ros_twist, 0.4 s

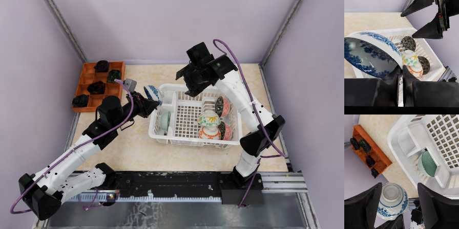R 350 -47 303, 51 26 -82, -63 -54 -56, 66. L 262 68 304, 71 -69 -12, -56 -67 48, 4. Camera -154 -17 947, 48 3 -87, 0 -100 -3

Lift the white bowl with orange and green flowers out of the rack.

right_twist: {linear: {x: -0.017, y: -0.058, z: -0.055}, angular: {x: -0.40, y: 0.08, z: 0.18}}
right_gripper: {position: 0.067}
left_twist: {linear: {x: -0.010, y: 0.116, z: -0.046}, angular: {x: 0.41, y: 0.21, z: -0.05}}
left_gripper: {position: 0.000}
